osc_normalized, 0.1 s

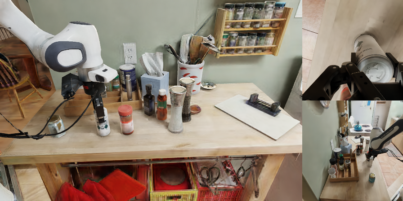R 401 26 86, 0 0 -100, 34 94 0, 50. Camera 165 -562 510, 56 66 -51, 75 -66 -3

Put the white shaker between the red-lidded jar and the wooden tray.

[0.000, 0.000, 0.000, 0.000, 0.000, 0.000, 0.78]
